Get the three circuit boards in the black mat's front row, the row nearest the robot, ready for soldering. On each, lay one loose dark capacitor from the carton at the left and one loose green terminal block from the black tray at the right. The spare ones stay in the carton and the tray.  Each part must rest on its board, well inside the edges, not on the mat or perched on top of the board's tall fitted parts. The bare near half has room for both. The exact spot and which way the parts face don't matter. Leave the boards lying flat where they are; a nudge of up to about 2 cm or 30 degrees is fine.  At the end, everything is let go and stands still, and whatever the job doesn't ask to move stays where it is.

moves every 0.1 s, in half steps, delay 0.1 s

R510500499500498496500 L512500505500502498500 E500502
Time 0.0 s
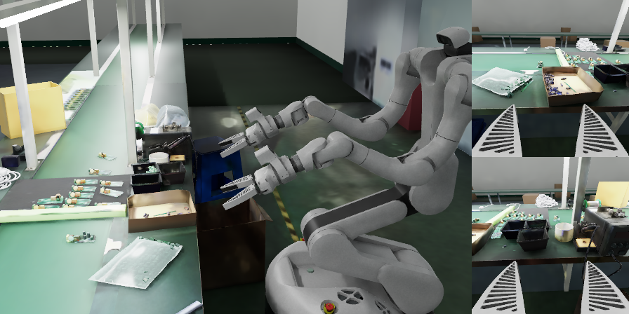C520 R485672751411544493493501600119e641652751 L490674635410544492492500600119e647652636 E500527

R520500499502496494500 L526500508498504494500
R542500497505492488500 L549502515497508488500
R560502494505488484500 L567502522497510486500
R548500495505490486500 L553502515499508490500
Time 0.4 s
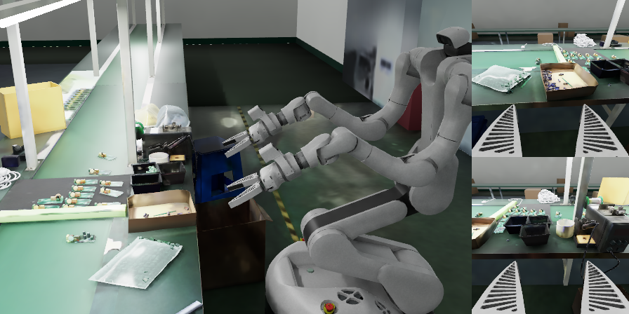C520 R490672751414550491489499599119e641653753 L496673636412548495495501600119e649653634 E500527

R550502495505490486500 L553506517499508488500
R563500492505488482500 L565504522497510484500
R568498496507486488500 L573502524497510484500
R540494498505492490500 L545502515498506492500
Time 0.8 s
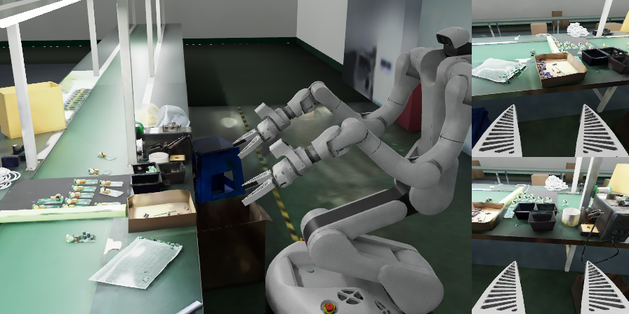C520 R502672750420559487482497598119e640653760 L508674640417556499501503600119e651653631 E500527

R518506501503498490500e473480609 L518504507
R533502514509498485500e460462628 L533506514498508498500
R527496518509498487500e468464604 L531502514498506492500
R549494521511494483500e469454614 L547504513497506484500e498436366
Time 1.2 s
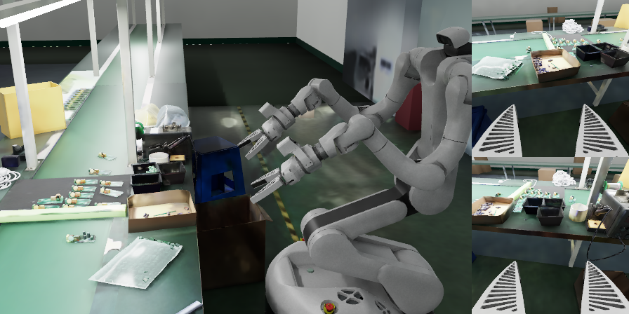C520 R507673747424563483477498597119e639652774 L514673643418557502505503600119e654653628 E500527

R565494522511490481500e473446615 L564500508495506480500e491416351
R547492523509494487500e483456589 L562500498493506482500e492422371
R551492525511494487500e486456573 L584500499491508477500e495418379
R555494519511492485500 L598498500491510475500e498418392
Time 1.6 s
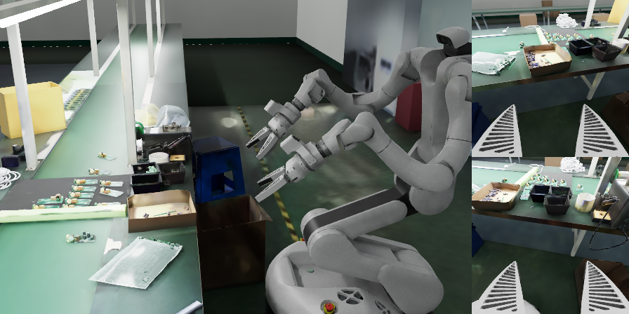C520 R518673747432571481470497595119e635644790 L519674647421562506509503600119e655647614 E500527

R559494512509488483500 L608498504491512475500e500424406
R534494508507492490500e491460550 L584498497491508479500e501434424
R531492514507494490500 L580496499491508481500e503366384
R554492503507490484500 L574494498491508483500
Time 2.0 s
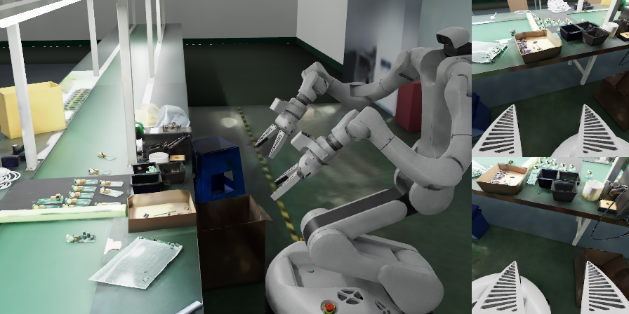C520 R529673747442579480463496593119e633636800 L534675652430571510517503598119e654634600 E500527

R560492508509490485500e491416578 L573490482491506485500e504324402
R525482522506498494500 L532482468492500496500
R525482516504496492500 L531484490494504496500
R554494499505490484500 L559496516497508488500e497418480
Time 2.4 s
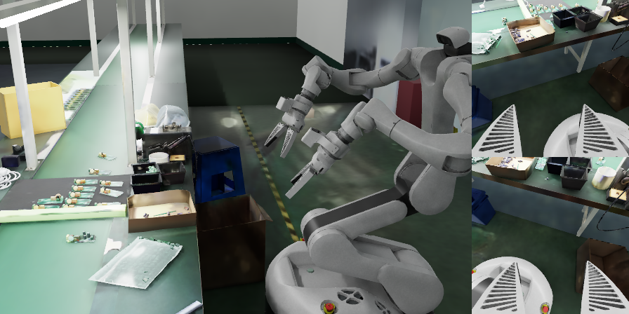C520 R540673747452585480457497590119e632625811 L547674652438578510522505597119e655608584 E500527

R558486505509488485500e488424539 L565492516495510486500e495404480
R526480508506494494500 L526478498496504496500
R516474505502496496500 L526478502496504496500
R538492498503492490500 L557492515497508488500
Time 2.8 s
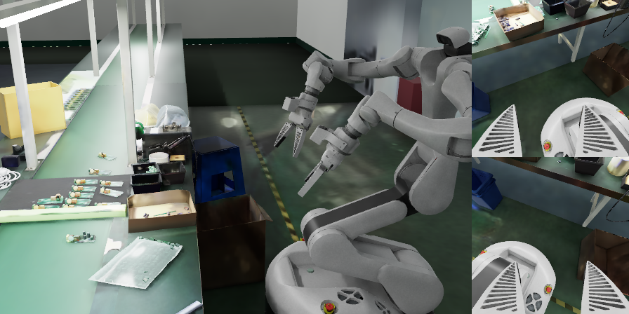C520 R550673747462591481451498587119e630615816 L558675656446583512529505596119e654595581 E500527

R544492503507492488500e491452515 L559482516497510490500
R522490503504496494500e493456514 L526478506
R496476504500498500500 L532486508498504494500
R506488500500498498500 L557496515497508488500
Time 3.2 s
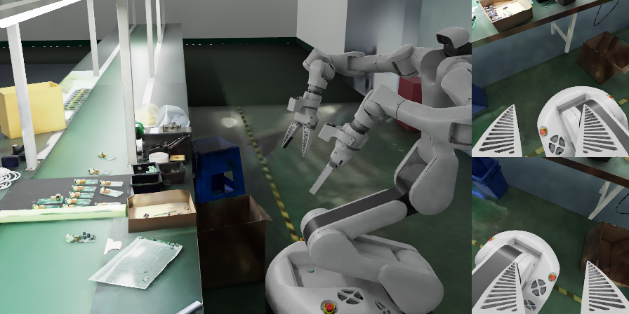C520 R557672746470593481447499585119e629608819 L570675659454588514534503594119e654586580 E500527

R514498499502496496500 L547476515496508492500
R510498501e499472510 L519472509498504498500
R502496498e501468512 L510470509498504500500
R484482501 L525486512498506496500
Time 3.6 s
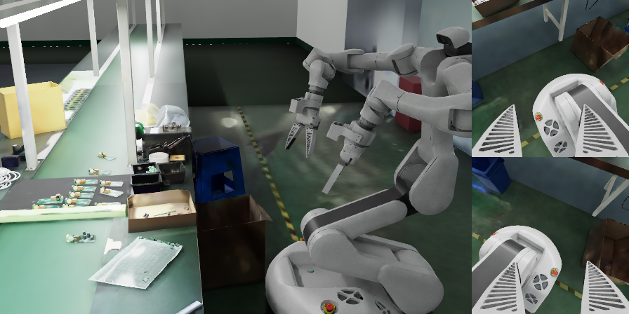C520 R561673746474595482445501583119e629606819 L581675662462592514539502592119e652578580 E500527

R488490501 L517480511500504498500
R496498502 L518488507500504498500
Re504476508 L516492507498502498500
Re503472510 L518498505498502496500e494480504
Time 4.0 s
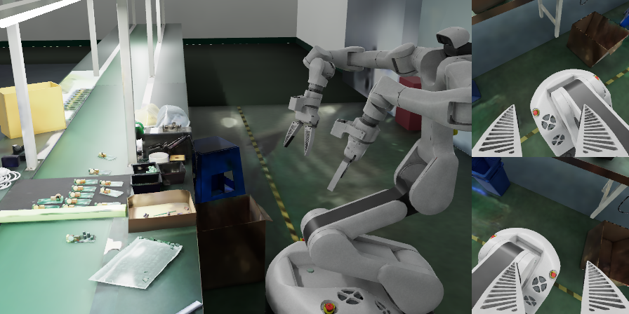C520 R560673746473594482445500583119e628603820 L587675663466593515542501591119e651574581 E500527

R486482499 L496480508
L506492506500502500500
R506506500 L510496505500502498500
R506506500e504476508 L512496505500502496500
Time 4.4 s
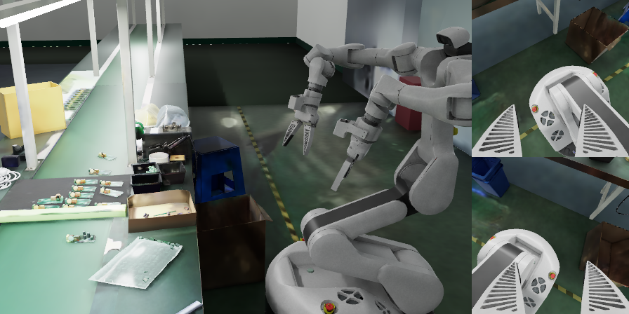C520 R559671746471594482445499584119e629600821 L588673664467593514543501590119e650571581 E500527

Re504472508 L516500505
R486484499 L508498502
L500496502
R504506500
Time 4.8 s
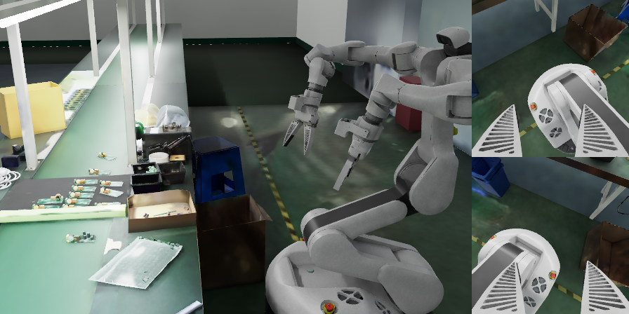C520 R559671746471594482445500583119e629597822 L590673665469594515544500590119e650570581 E500527

R504506500
hold
hold
hold
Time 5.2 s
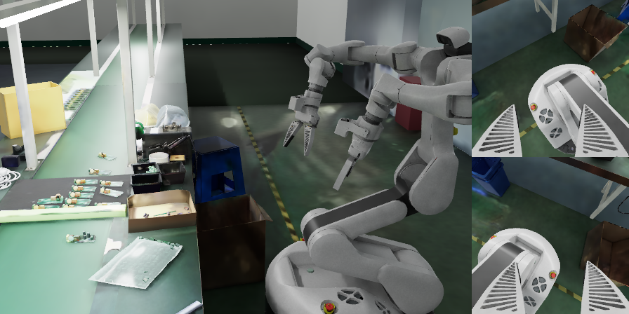C520 R559672746472594482445500583119e629597822 L590673665469594515544501590119e650570581 E500527

hold
hold
Re504470506
Re505440510
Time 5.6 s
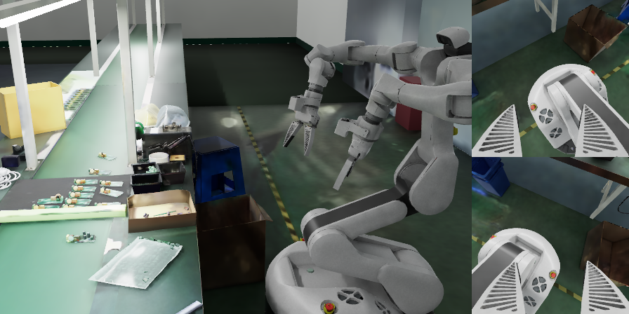C520 R560673746473595482445500583119e629596822 L590673665469594515544500590119e650570581 E500527

R478472499498502506500e503422510
R474468496498502508500e504418506
R473468490497500510500e502412502
R471466484495500510500e502406500
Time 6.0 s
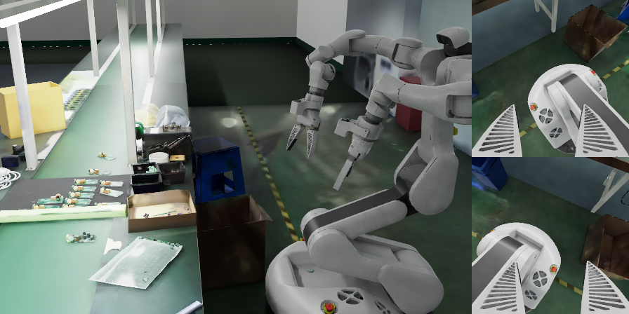C520 R562676748475595484445500584119e630585824 L590673665469594515544500590119e650570581 E500527

R475470488496500508500e502398496
R480478497498500506500e504406496
R478478503498500506500
R476478507498502508500
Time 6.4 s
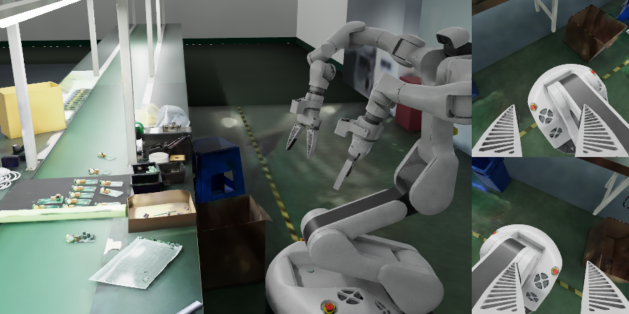C520 R561674745474595482444500583119e629577823 L590673665469594515544500590119e650570581 E500527

R485488509498502506500e512450503
R489492509e512452503
R480480505498502506500
R484486507
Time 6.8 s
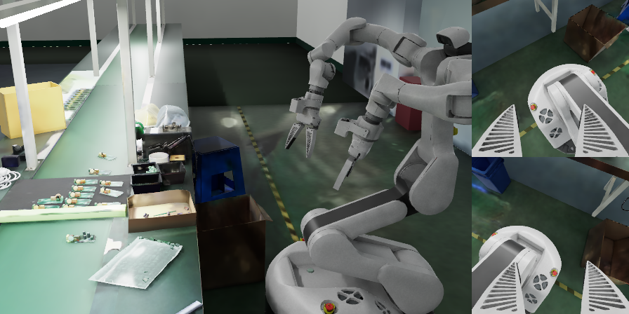C520 R561673745473595482444500583119e629573823 L590673665469594515544500590119e650570581 E500527

R489490509
R491492512
R495496512
R500500508
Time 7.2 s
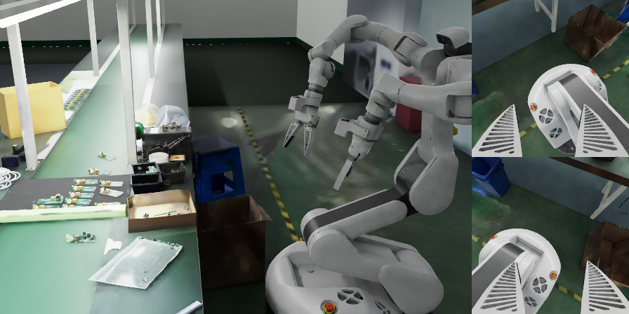C520 R559671745472594481445500583119e629571823 L590673665469594515544500590119e650570581 E500527

R502502506
R502502504
hold
hold
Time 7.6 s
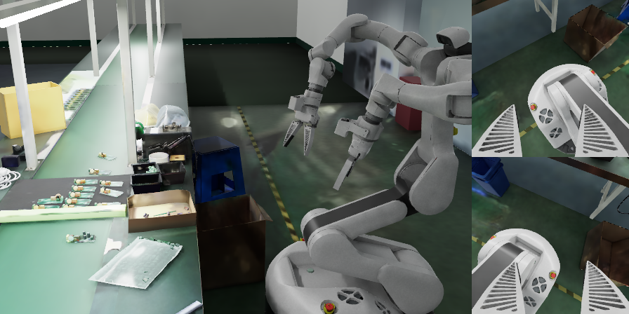C520 R559671746471594482445500584119e630570823 L590673665469594515544500590119e650570581 E500527

hold
B505500500
B510500500
B515501500
B519501500
B521501500
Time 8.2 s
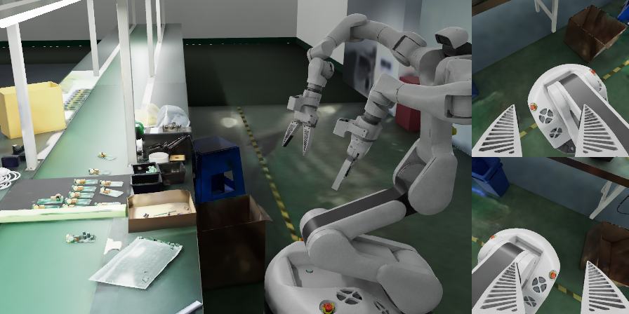C520 R557672746472594482445500584119e628570823 L589673665469594515544500590119e648570581 E500527

B522501500
B522502500
B522502500
B522502500
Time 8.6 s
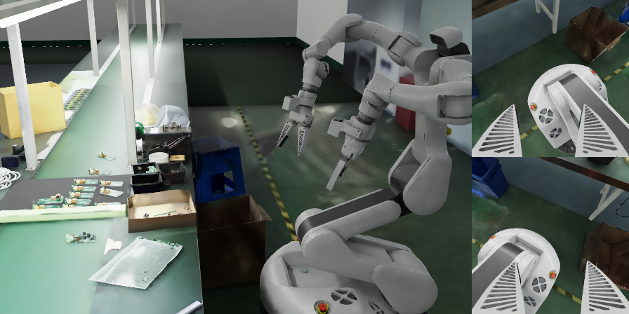C520 R552672746472594482445500584119e623570823 L584673665469594515544500590119e644570581 E500527

B522502500
B522502500
B522503500
B522503500
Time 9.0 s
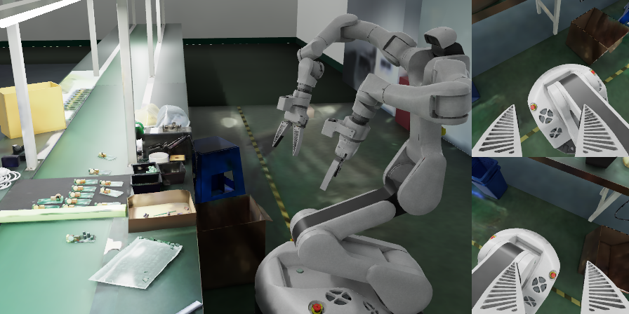C520 R547672745472594482445500584119e618570822 L579673664469594515544500590119e639570581 E500527

B522503500
B522503500
B522503500
B522503500
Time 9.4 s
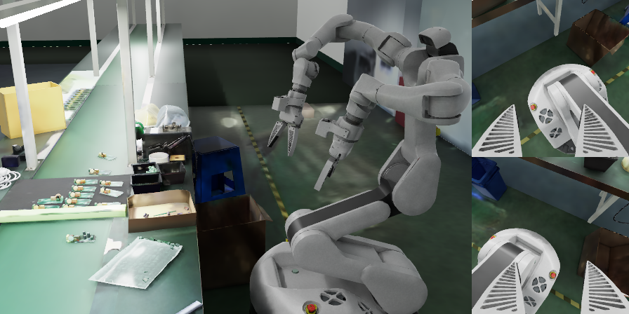C520 R542672745472594482445500584119e613570821 L574673663469594515544500590119e633570580 E500527

B522502500
B522502500
B522502500
B522503500
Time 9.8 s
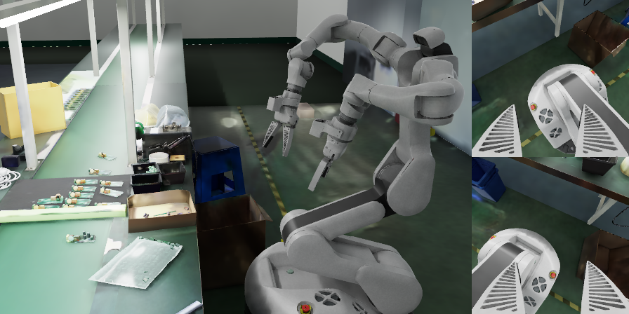C520 R537672744472594482445500584119e608570821 L569673663469594515544500590119e628570579 E500527

B522503500
B522503500
B522503500
B522503500
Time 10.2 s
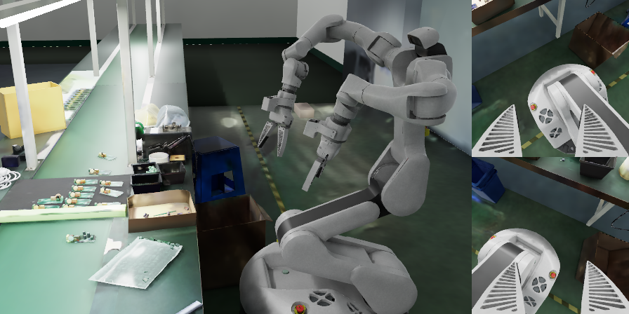C520 R532672744472594482445500584119e603570820 L564673662469594515544500590119e623570579 E500527

B522503500
B522503500
B522502500
B522502500
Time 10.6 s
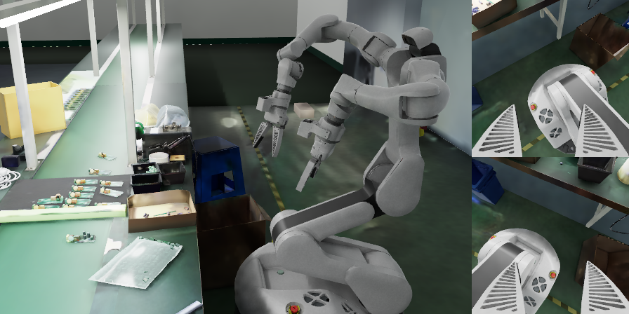C520 R527672743472594482445500584119e598570820 L558673662469594515544500590119e618570578 E500527

B522502500
B522502500
B522503500
B522503500
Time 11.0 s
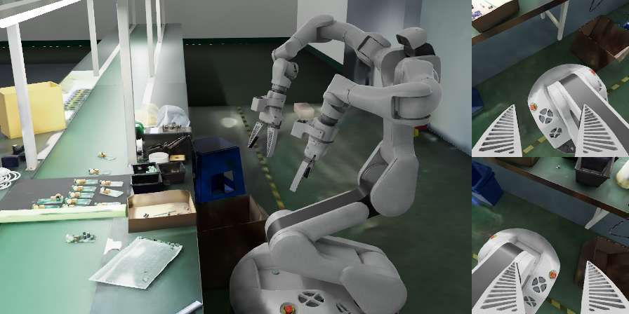C520 R522672743472594482445500584119e593570819 L553673661469594515544500590119e613570578 E500527

B522503500
B522503500
B522503500
B522503500
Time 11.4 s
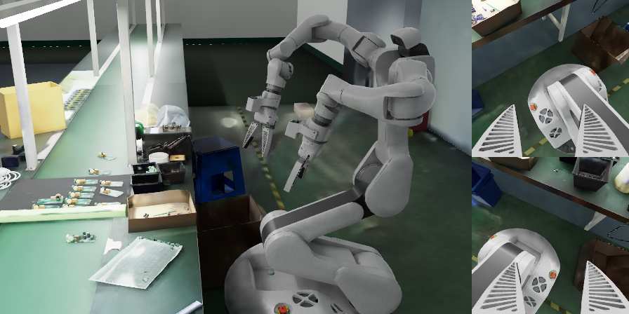C520 R517672742472594482445500584119e588570819 L548673661469594515544500590119e608570577 E500527

B522503500
B522502500
B522502500
B522502500
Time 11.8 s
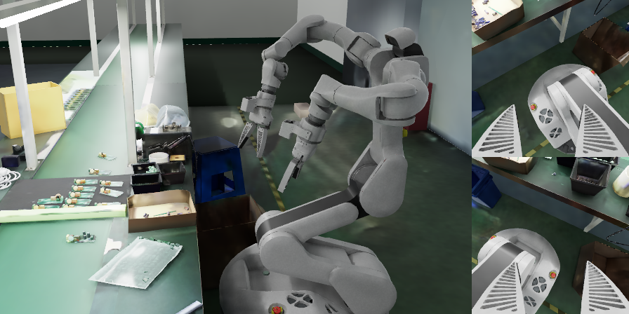C520 R512672741472594482445500584119e583570818 L543673660469594515544500590119e603570576 E500527

B522503500
B522503500
B522503500
B522503500
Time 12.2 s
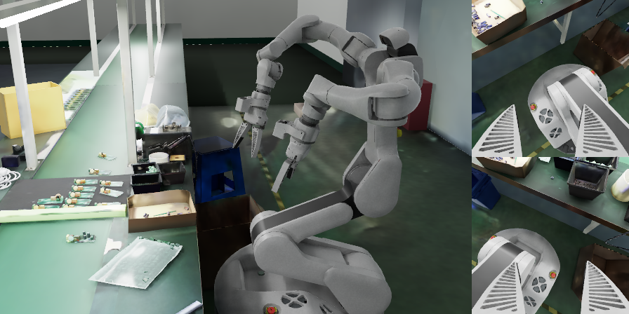C520 R507672741472594482445500584119e578570817 L538673659469594515544500590119e598570576 E500527

B522503500
B522503500
B522503500
B522502500
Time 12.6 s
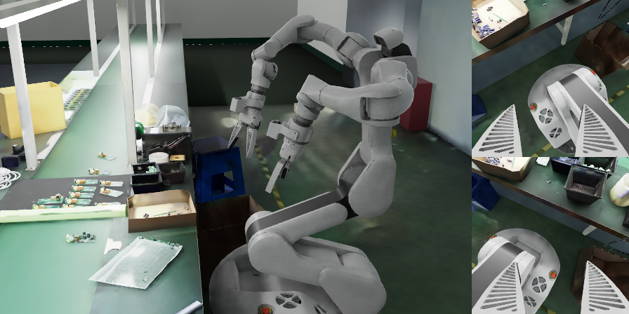C520 R502672740472594482445500584119e572570817 L533673659469594515544500590119e593570575 E500527

B522502500
B522502500
B522503500
B522503500
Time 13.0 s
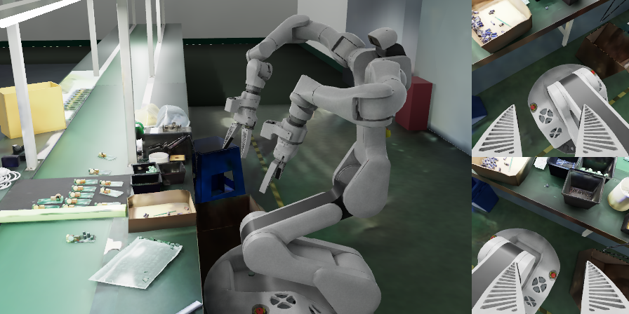C520 R497672740472594482445500584119e567570816 L528673658469594515544500590119e588570575 E500527

B522503500
B522503500
B522503500
B522503500
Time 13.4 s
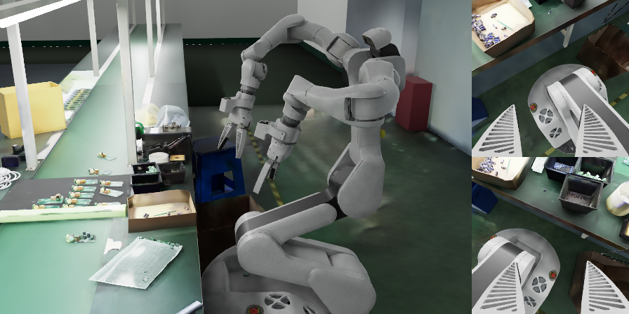C520 R491672739472594482445500584119e562570816 L523673658469594515544500590119e583570574 E500527

B522502500
B522502500
B522502500
B522503500
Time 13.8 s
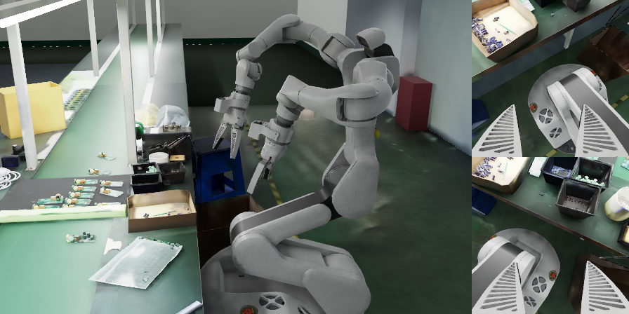C520 R486672738472594482445500584119e557570815 L518673657469594515544500590119e578570574 E500527

B522503500
B522503500
B522503500
B522503500
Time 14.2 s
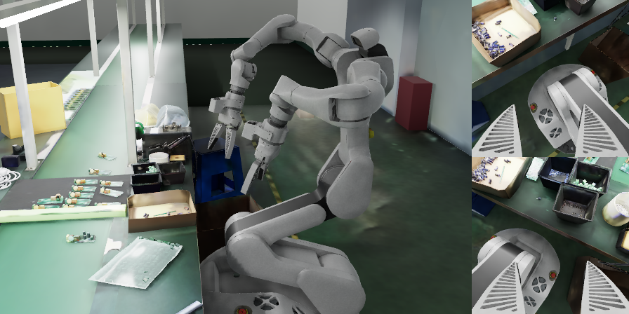C520 R481672738472594482445500584119e552570814 L513673657469594515544500590119e572570573 E500527

B522503500
B522502500
B522502500
B522502500
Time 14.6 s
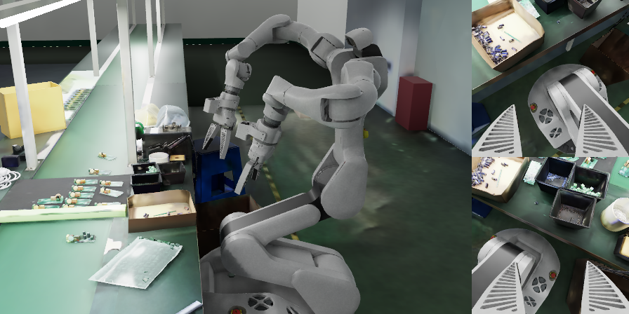C520 R476672737472594482445500584119e547570814 L508673656469594515544500590119e567570572 E500527

B522503500
B522503500
B522503500
B522503500
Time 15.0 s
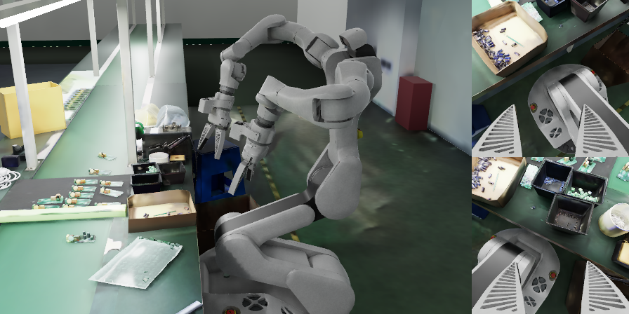C520 R471672737472594482445500584119e542570813 L503673655469594515544500590119e562570572 E500527

B522503500
B522503500
B522502500
B522502500
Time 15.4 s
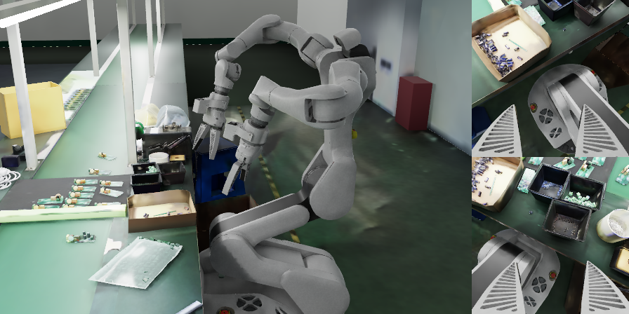C520 R466672736472594482445500584119e537570813 L498673655469594515544500590119e557570571 E500527

B522502500
B522503500
B522503500
B522503500
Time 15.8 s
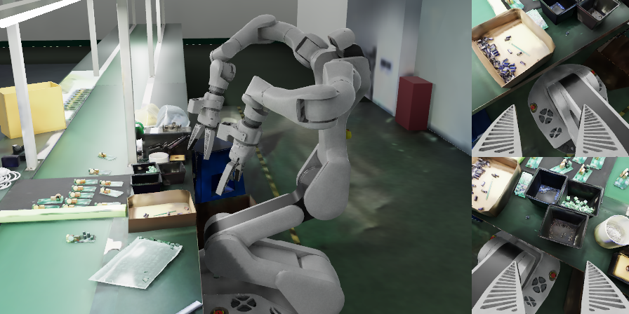C520 R461672736472594482445500584119e532570812 L492673654469594515544500590119e552570571 E500527

B522503500
B522503500
B522503500
B522502500
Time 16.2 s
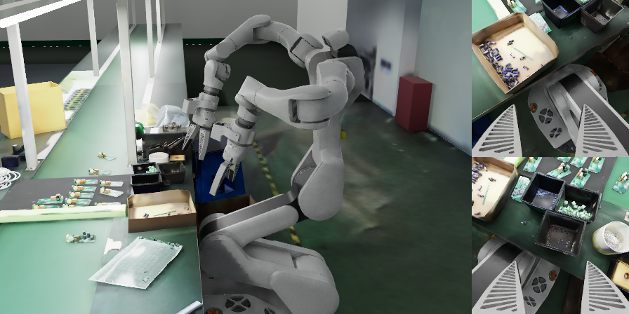C520 R456672735472594482445500584119e527570812 L487673654469594515544500590119e547570570 E500527

B522502500
B522502500
B522503500
B522503500
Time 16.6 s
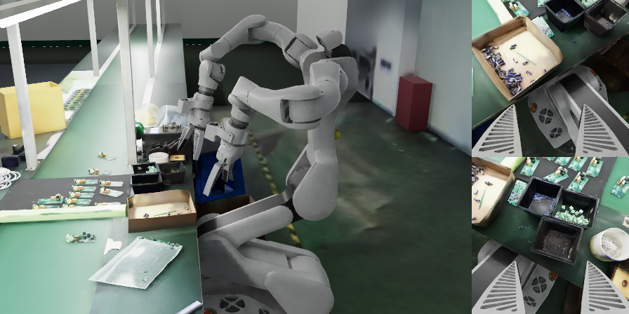C520 R451672734472594482445500584119e522570811 L482673653469594515544500590119e542570570 E500527

B522503500
B522503500
B522503500
B522503500
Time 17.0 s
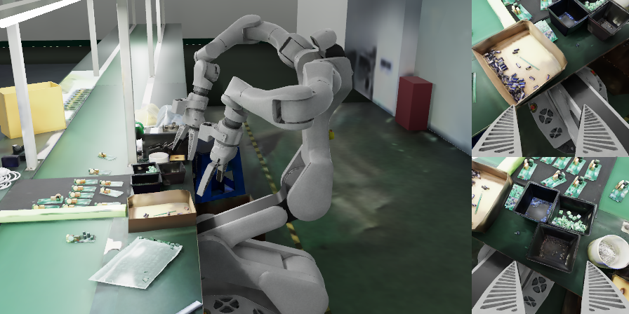C520 R446672734472594482445500584119e517570810 L477673652469594515544500590119e537570569 E500527

B522503500
B522502500
B522502500
B522502500
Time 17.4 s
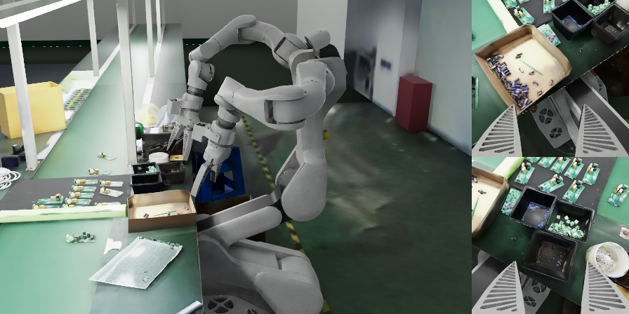C520 R441672733472594482445500584119e512570810 L472673652469594515544500590119e532570568 E500527

B522503500
B522503500
B522503500
B522503500
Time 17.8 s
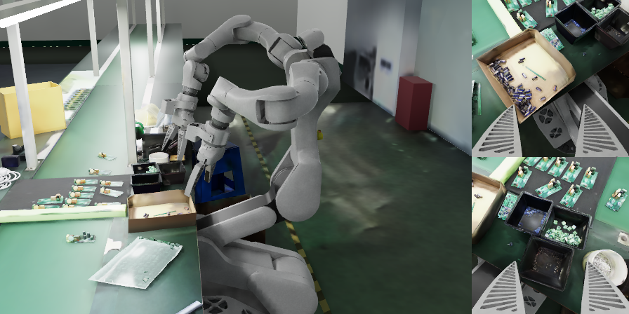C520 R436672733472594482445500584119e506570809 L467673651469594515544500590119e527570568 E500527

B522503500
B522502500
B522502500
B522502500
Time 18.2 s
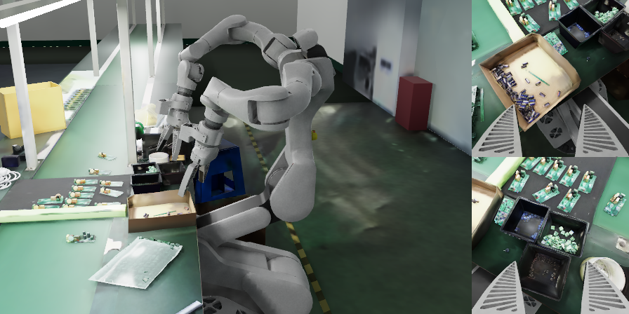C520 R431672732472594482445500584119e501570809 L462673651469594515544500590119e522570567 E500527

B522503500
B523503500
B522503500
B522503500
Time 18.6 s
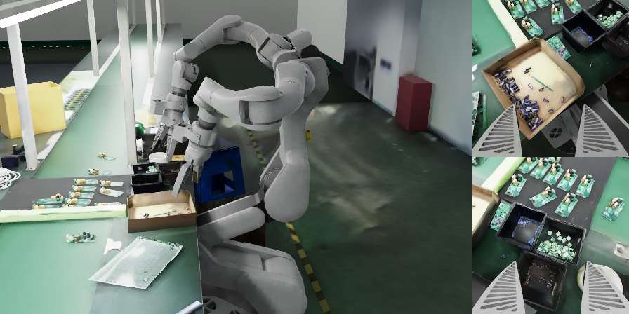C520 R425672731472594482445500584119e496570808 L457673650469594515544500590119e517570567 E500527

B522503500
B522503500
B522503500
B522502500
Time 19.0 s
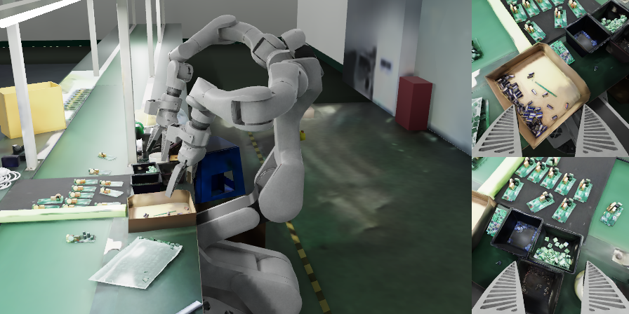C520 R420672731472594482445500584119e491570807 L452673650469594515544500590119e511570566 E500527

B522502500
B522502500
B522503500
B522503500
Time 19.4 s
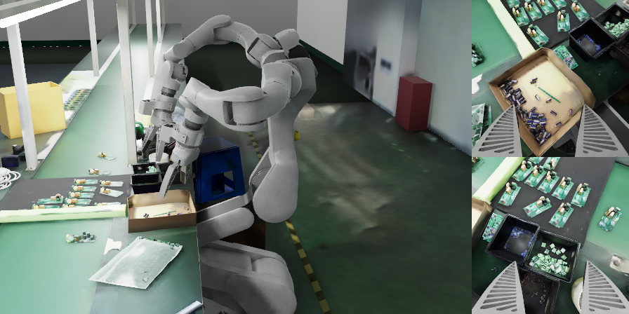C520 R415672730472594482445500584119e486570807 L447673649469594515544500590119e506570565 E500527

B522503500
B522503500
B522503500
B522503500
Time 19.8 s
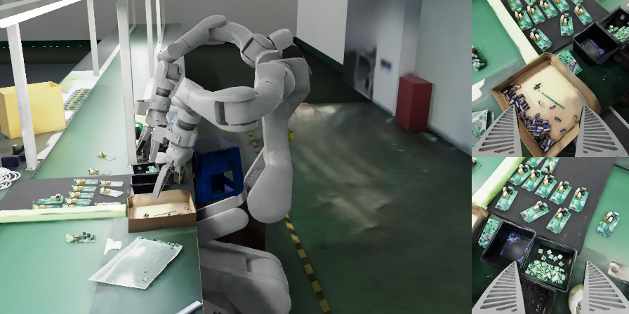C520 R410672730472594482445500584119e481570806 L442673648469594515544500590119e501570565 E500527

B522502500
B518502500
B513502500
B508502500
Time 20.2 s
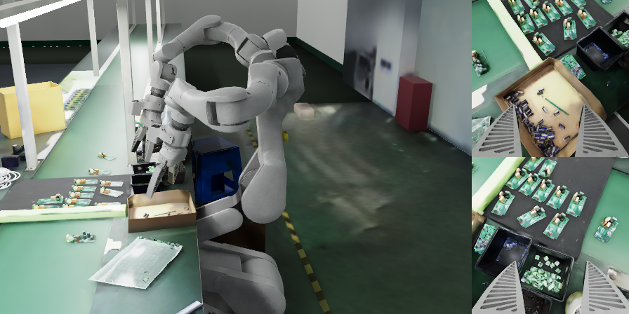C520 R405672729472594482445500584119e476570806 L437673648469594515544500590119e497570564 E500527

hold
hold
hold
hold
R502502502498502498460 L504502500498506500460
